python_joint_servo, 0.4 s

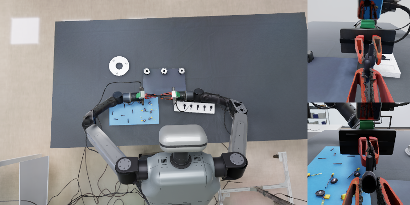R joints 2 153 -94 91 -30 -133, 390 49 94, 0 100 1, 100 0 2, 13. L joints -3 139 -95 -90 47 130, 396 100 98, 0 -100 1, -100 0 0, 4. Camera 170 116 1482, 13 -1 -99, -4 -100 0
right.servo_j([0.029, 2.672, -1.638, 1.595, -0.525, -2.313])
right.gripper.move(0.013)
left.servo_j([-0.045, 2.420, -1.663, -1.567, 0.821, 2.272])
left.gripper.move(0.004)

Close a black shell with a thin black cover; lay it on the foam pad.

right.servo_j([0.029, 2.675, -1.641, 1.595, -0.524, -2.313])
right.gripper.move(0.000)
left.servo_j([-0.047, 2.401, -1.622, -1.567, 0.792, 2.272])
left.gripper.move(0.000)
